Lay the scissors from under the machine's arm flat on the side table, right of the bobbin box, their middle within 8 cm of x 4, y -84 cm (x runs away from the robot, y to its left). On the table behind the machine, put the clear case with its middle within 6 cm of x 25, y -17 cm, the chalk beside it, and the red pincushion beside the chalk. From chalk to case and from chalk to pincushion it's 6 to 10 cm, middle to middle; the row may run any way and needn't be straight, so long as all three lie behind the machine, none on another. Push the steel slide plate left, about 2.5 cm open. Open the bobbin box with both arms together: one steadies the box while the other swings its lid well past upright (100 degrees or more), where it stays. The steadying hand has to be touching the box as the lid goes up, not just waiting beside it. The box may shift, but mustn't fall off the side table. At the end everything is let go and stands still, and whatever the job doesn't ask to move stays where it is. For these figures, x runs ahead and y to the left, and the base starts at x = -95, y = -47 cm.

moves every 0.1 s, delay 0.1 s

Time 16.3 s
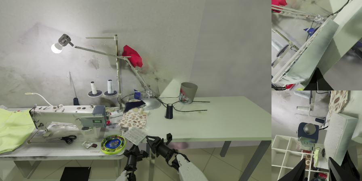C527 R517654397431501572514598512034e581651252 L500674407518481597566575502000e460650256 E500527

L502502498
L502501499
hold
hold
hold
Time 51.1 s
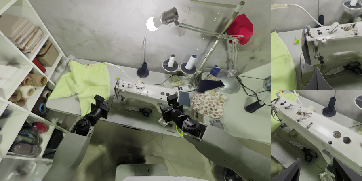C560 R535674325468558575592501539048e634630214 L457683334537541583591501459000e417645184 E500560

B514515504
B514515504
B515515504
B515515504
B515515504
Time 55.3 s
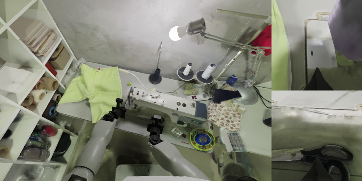C559 R535736330515557580598500481000e581649210 L479737353537566566593481467000e447649224 E500560

L503500505
L505503508500501500500
L506504511
L506502509
L507502508
L506504506
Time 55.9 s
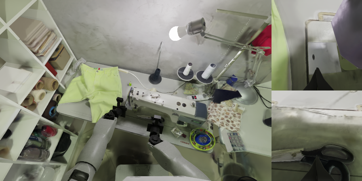C559 R535736330515557581598500481000e581649210 L479739355537566565592482467000e448648228 E500560

L506505507
L507503509500501499500
L507502509
L505501506
L503501503
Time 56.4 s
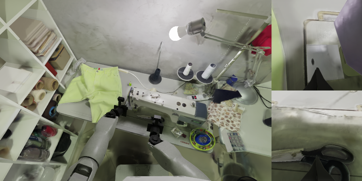C559 R535736330515557581598500481000e581649210 L481743358537566565592481466000e450648233 E500560

L503503500
L502503500
L503502501
L503502501
L504503499
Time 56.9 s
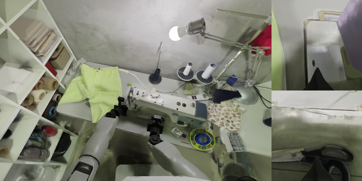C559 R535736330515557581598500481000e581649210 L481744359538565565592481466000e451648234 E500560

L504502499
L503503498
L503503498
L503503498
L503502498
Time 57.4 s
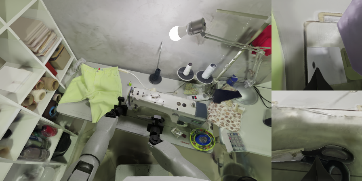C559 R535736330515557581598500481000e581649210 L481744359538565566592481465000e451647235 E500560

L502502497
L502502497
L500500500500500500500
L500500500
hold
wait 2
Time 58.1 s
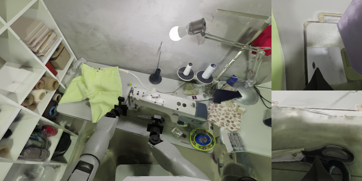C559 R535736330515557581598500481000e581649210 L481744359539564566592481465000e451647235 E500560

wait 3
L498501499
L496500500
L490501502
L484501504
L479500505
L474501506
L478501504
L482501503
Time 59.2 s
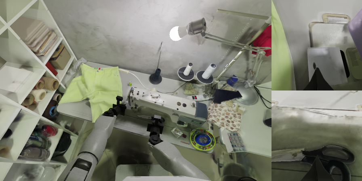C559 R535736330515557581598500481000e581649210 L478744361541564565591480463000e449647237 E500560

L489501501
L493501500
L494501500
L494501500
L494501500
L494501500
L494501500
L494501500
R501503505 L494501500
R503507509 L494501500
R504508511 L494501500
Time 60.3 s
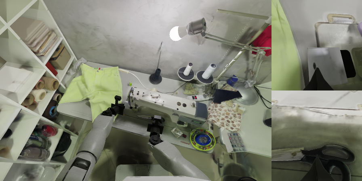C559 R536737330515557580598500482000e581649210 L476744361540564565591480464000e448646238 E500560

R500501510 L494501500
R496501508 L494501500
R496504507 L494501500
R498507507 L494501500
R499505507 L494501500
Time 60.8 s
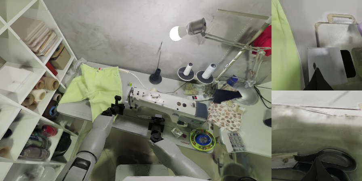C559 R538741334516557581598499482000e579650214 L476744361540564565591480464000e448646238 E500560

R498505508 L494501500
R497504506 L494501500
R497504502 L494501500
R498504499 L494501500
R498503498 L494501500
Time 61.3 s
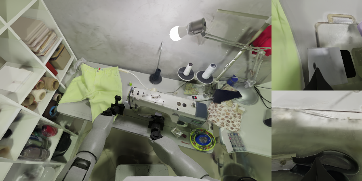C559 R538742337516555582598500481000e578650217 L476744361540564565591480464000e448646238 E500560

R498503498 L494501500
R498503497 L494501500
R498503497 L494501500
R499503497 L494501500
R499502498 L494501500
R500501498 L494501500
R499501498 L494501500
R500500500500500500500 L494501500
L494501500
L494501500
L493501500
L494501500
L494501500
L494501500
L494501500
L494501500
L494501500
L494501500
L494501500
R498500493 L494501500
R497500487 L494501500
R494500478 L494501500
R492500472 L494501500
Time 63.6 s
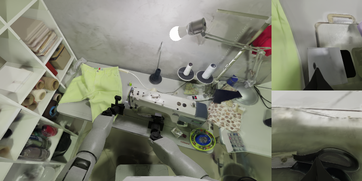C559 R537742336515556582598501481000e577650216 L476744361540564565591480464000e448646238 E500560

R493500473 L494501500
R496500477 L493501500
R499492482 L494501500
R500485485 L494501500
R500479488e505497478 L494501500
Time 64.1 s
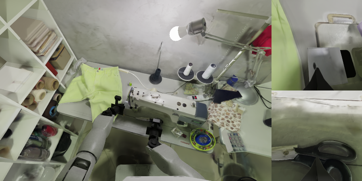C559 R534741326515557581598500481000e578649209 L476744361540564565591480464000e448646238 E500560

R499476491e502497478 L494501500
R498484494 L494501500
R495491497 L494501500
R499495501 L494501500
R500495502 L494501500
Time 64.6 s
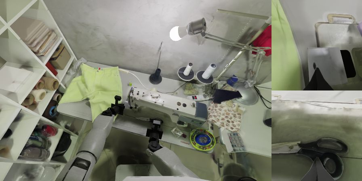C559 R534736322515557581598500482000e580649202 L476744361540564565591480464000e448646238 E500560

R500495502 L494501500
R500495502 L494501500
R500496501 L494501500
R501497501 L494501500
R500497501 L494501500
R500497500 L494501500
L494501500
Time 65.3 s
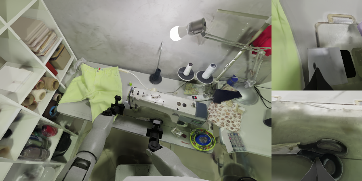C559 R534735322515556581598500482000e580649202 L476744361540564565591480464000e448646238 E500560

L494501500
L493501500
L494501500
R499499500498496500514 L494501500
R498499499497493500509 L494501500
R499498498493484499528 L494501500
R500499497490477498520 L494501500
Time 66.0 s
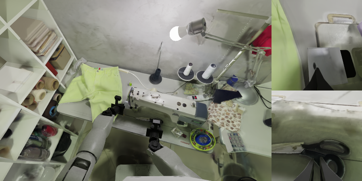C559 R532735322509559580599500489012e583648203 L476744361540564565591480464000e448646238 E500560

R503497498489473498535 L494501500
R506496501489473497524 L494501500
R505494506490473496529 L494501500
R503494508491473496517 L494501500
R501497508491473495518 L494501500
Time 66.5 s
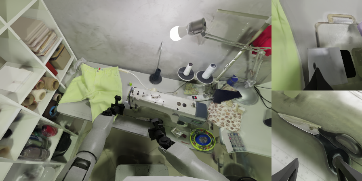C559 R529736318477574563594499535060e603644210 L476744361540564565591480464000e448646238 E500560

R503499509491473494510 L494501500
R504500513492473492507 L494501500
R505501517494475492500 L494501500
R507500516496484494500 L494501500
R505500515496484494500 L494501500
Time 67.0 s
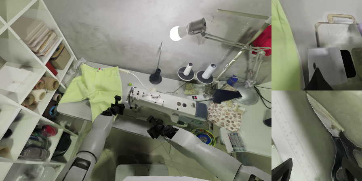C559 R526738318461585536568500573074e614639229 L475744361540564565591480464000e448646238 E500560

R502503510494479493500 L493501500
R502505506494481493500 L494501500
R505498517498488495500 L494501500
R505495517500495497500 L494501499
R503497507 L494501500
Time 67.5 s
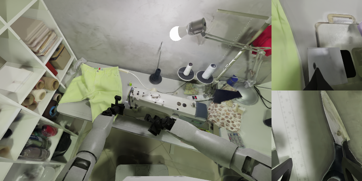C559 R526739321461590519546501589074e615636243 L475744361540564565591480464000e448646238 E500560

L494501500
R501502496 L494501500
R501501498 L494501500
R501501498 L494501500
L494501500
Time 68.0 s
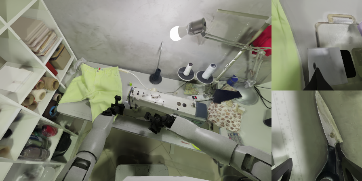C559 R527739322462590519546501589074e614635245 L475744361540564565591480464000e448647238 E500560

L494501500
L494501500
L494501500
R499501505 L493495498
R497503511 L493489497
R495505518 L487479487
R490504524 L482475475
R492503522 L478474462
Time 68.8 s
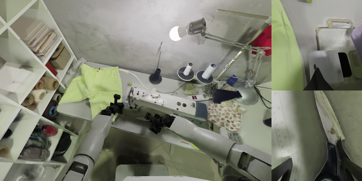C559 R528743323463592517546502589074e612636247 L474737360539564566591481464000e445647232 E500560

R496503518 L475476456
R499501509 L480482465
R499499504 L487487477
R498498502 L493493491
R498498502 L499491500
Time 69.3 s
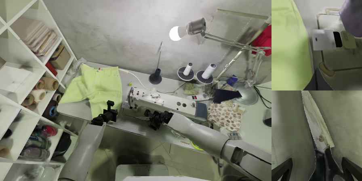C559 R527745329463591518546501589074e608636250 L465730344538566565592482465000e435647213 E500560

R497497502 L499494503
R497497501 L499496502
R498498501 L498497501
R499498501 L498496501
L499497501
L500498501
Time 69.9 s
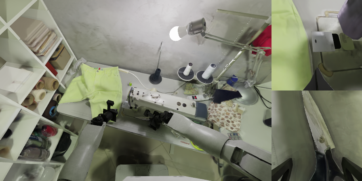C559 R526744329463591518546501589074e608636250 L466729345539565565592481465000e435647212 E500560

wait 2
R500500501
R500502501
R500503501
R501504499
R501504499
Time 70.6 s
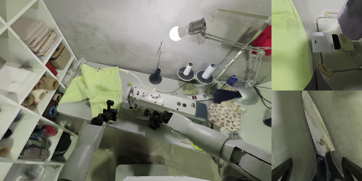C559 R526745329462591518546501589074e607636250 L466729345539565565592481465000e435647212 E500560

R501504499
R501504499
R501504499
R500500500
R500500500
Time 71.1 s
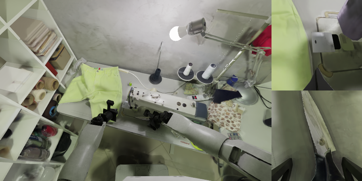C559 R526746329462591518546502589074e607636251 L466729345539565565592481465000e435647212 E500560

hold
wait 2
R502500500
hold
R501499500500500500495
R501500500500500500495
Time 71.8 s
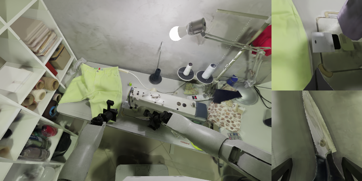C559 R525746329462591518546502589073e606637251 L466729345539565565592481465000e435647212 E500560

R501499500500500500492
R501499500500500500492
R501499500500500500492
R501499500500500500492
R501499500500500500492
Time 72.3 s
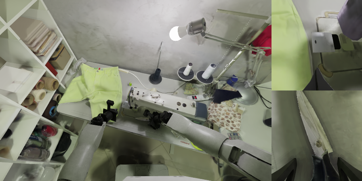C559 R525746329462591518546502589059e606637251 L466729345539565565592481465000e435647212 E500560

R500499500500500500494
hold
hold
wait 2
R500499500500500500495
R500499500500500500495
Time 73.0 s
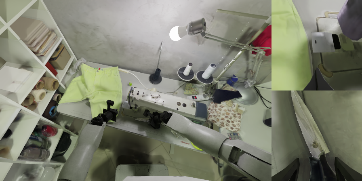C559 R525746329462591518546502589052e606637251 L466729345539565565592481465000e435647212 E500560

R500499500500500500492
R500499500500500500492
R500499500500500500492
R500500500500500500492
R500500499500500500492
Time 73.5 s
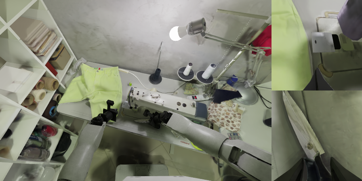C559 R525746330462591518546502589040e606637251 L466729345539565565592481465000e435647212 E500560

R500499499500500500495
R500500500500500500495
R500495497500500500506
R501490494
R504485486
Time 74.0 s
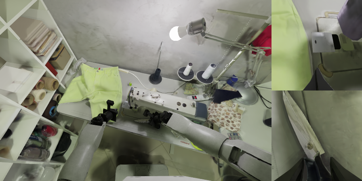C559 R525745329462591518545501589039e607636250 L466729345539565565592481465000e435647212 E500560

R507483478500501500500
R508488476
R508493479
R504496490
R501496497
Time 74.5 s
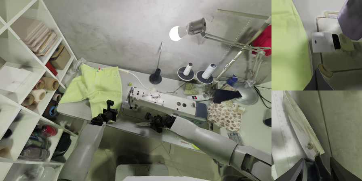C559 R527740321463591518546501589039e615635245 L466729345539565565592481465000e435647212 E500560

R500498500
R500497501
R500498501
R500498501
R500498501
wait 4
R502494496500501500500 L495495492499499501500
R505490491499503499500 L491492484499498502500
R512478480498506498500 L482486469499496503500
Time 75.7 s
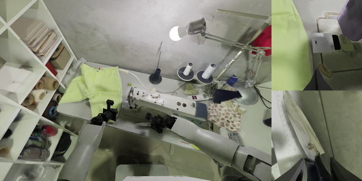C559 R528737321463591519547501588039e617634243 L465726345538565566592482465000e435647211 E500560

R511486479498504498500 L483492467498497503500
R513483471497504498500 L480493458497497503500
R511491482498503498500 L485493470498498503500
R517476475499504500500 L483484468499497503500
R517486481499503499500 L485490471498497503500
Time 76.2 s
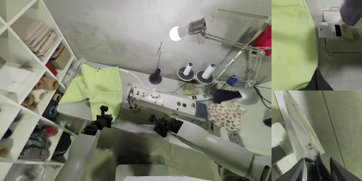C559 R533728313467592520555501584039e625632235 L457721331531568566595485471000e430644195 E500560

R526475474499504498500e532481481 L481485464499496503500
R520489479498503498500e522485491 L484491467498497503500
R527476477499503500500 L483488459497496503500
R524486487 L485490467497497503500
R533478480500503499500 L481484464499496503500
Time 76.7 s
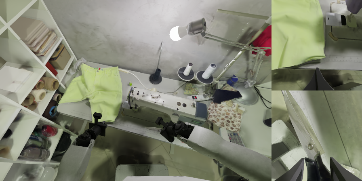C559 R543718305470593522560501580039e636625229 L448714317523571567597490478000e427638180 E500560

R524489483 L485489469498497503500
R532480478499501499500e533467490 L482486462498496503500
R525490486e524474499 L486490468498498503500
R537477486501501499500e534462493 L480484456498496504500
R552469489503503499500 L472480447497494505500
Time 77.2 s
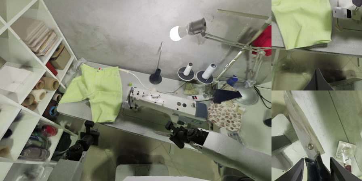C559 R555712296472594521562502578039e648614223 L440708302515573567599494484000e425630164 E500560

R562464483503503499500e546436483 L467474437497493506500e504461443
R569468472501503498500e547426483 L475482442496495504500e507465451
R570466468e545418484 L483487453496496503500e509472461
R569465473501503499500e540416487 L493493473498498501500
R558470481502502499500e531428491 L500499489
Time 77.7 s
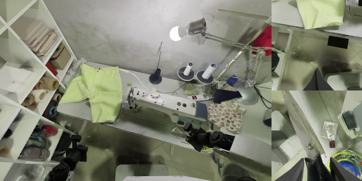C559 R576699292473593525566499576039e663592218 L428700281505576565600500493000e426619147 E500560

R558471480501503499500e528426494 L501498501
R546478483e520440496 L501498502
R548479484501503499500e517439498 L501498502
R538486489 L501498502e509503500
R540487489501503499500 L501498502e510503500
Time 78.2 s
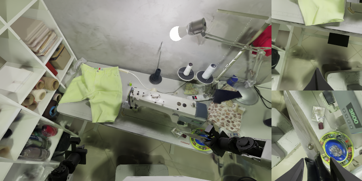C559 R597689286474592529569497573038e673567217 L428700280505577564600500492000e427617145 E500560

R528491490
R540491487499504499500
R530494492500504499500
R542491492501505499500
R556493490500508500500 Le509502499
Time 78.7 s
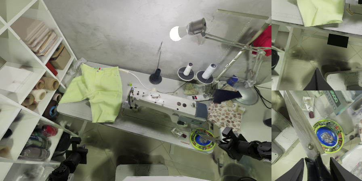C559 R612684283475592532573496568038e675550217 L429700280505576565600500493000e429618145 E500560

R570494487500510499500 Le510503499
R579497491500511497500
R573498494501512499500
R570502495501512500500
R570505496500512500500
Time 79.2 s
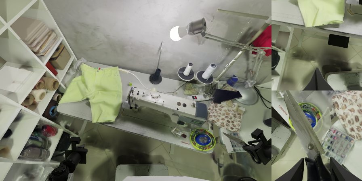C559 R643683279481591537585496552038e675535218 L428700280504576565600500493000e431619145 E500560

R570511500500513500500 Le509502499
R569515505501513500500 Le511503499
R563523511501512501500
R555531515500511502500
R549537520500511502500
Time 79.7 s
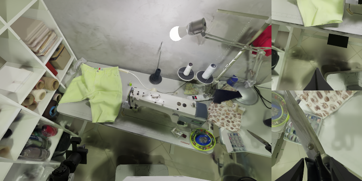C559 R677690281489591539594497533038e675540217 L429700280505576565600500493000e434620144 E500560

R543538524501510502500
R524526515501506502500
R520526514500505502500 Le510503500
R513518511500503502500 Le512503500
R526523518501506499500
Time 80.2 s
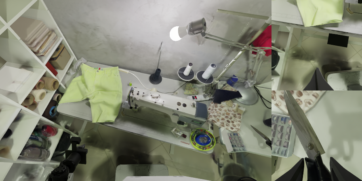C559 R694704289491591540598500521038e674560216 L428700280505576565600500492000e434620144 E500560

R513519512500504501500
R520524516500505501500
R510518510500503502500
R519522515501505500500
R510517511 Le511502500
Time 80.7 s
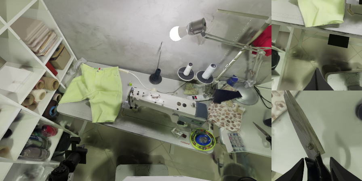C559 R703713295494591541599501514038e670577217 L428700280505576565600500493000e437621144 E500560

R514519512501503500500 Le512503500
R507523508500502502500
R511526507
R505527506
R501524506
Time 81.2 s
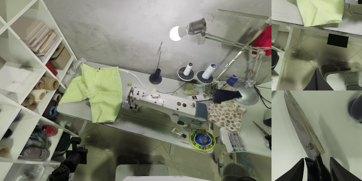C559 R711722298495591541600501510038e664592221 L429700280505576565600500493000e439622144 E500560

R500520506 Le510502501
R500511504500500500517 Le510502500
R499504503500500500517
R500499501500499500512
hold
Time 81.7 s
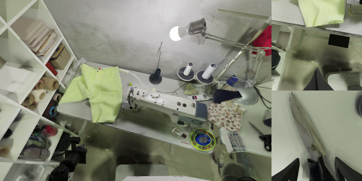C559 R711729300495591541600502509053e658601226 L428699280504576565600501493000e441622145 E500560

hold
hold
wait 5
R499491499
R499484498
R498474490
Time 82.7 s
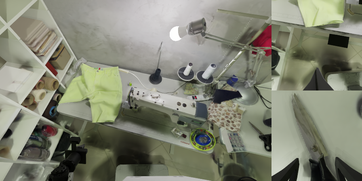C559 R709728301493591542599502511054e659599225 L428699280505576565600500493000e441622145 E500560

R501478483
R498475476
R498481482
R485482475
R489486475
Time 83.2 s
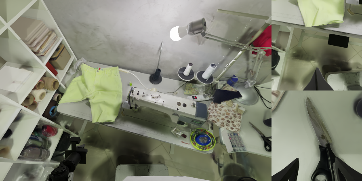C559 R707717295494590542599501510054e668583218 L428699280505576565600500493000e441622145 E500560

R480483466
R489486471
R478482466
R485485474
R472480467499497501500
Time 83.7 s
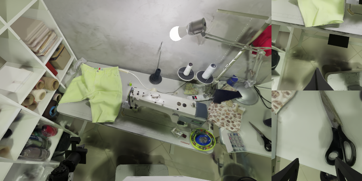C559 R698710283494590542599501510054e673567214 L428700280505576565600500493000e441622145 E500560

R485486475
R465485470499495500500
R454483469500494499500
R429482471500489502500
R430487472499487501500
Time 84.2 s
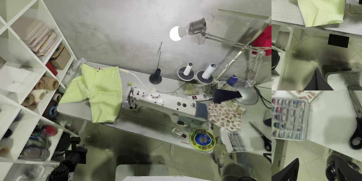C559 R680703270491590543598501518054e675552215 L428700280505576565600500493000e441622145 E500560

R429491483500485501500
R426493488500485501500
R424496489500485501500
R424496489500485501500
R424497489501485501500
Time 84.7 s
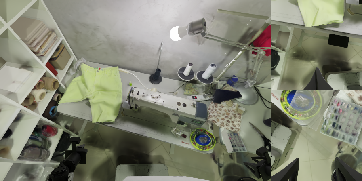C559 R645700263480590539590501544054e675547215 L428700280505576565600500493000e441622145 E500560

R421498488500485502500
R421498488500485502500
R422497489500485501500
R421496490501485501505
R420496491501484502505
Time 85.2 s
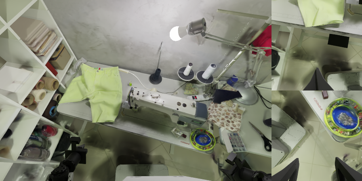C559 R609699257470590533574500567055e675556213 L428700280505576565600500493000e441622145 E500560

R425496492501486502500
R431496495501488502500
R450496497501491502500
R466497499500494501500
R486498500
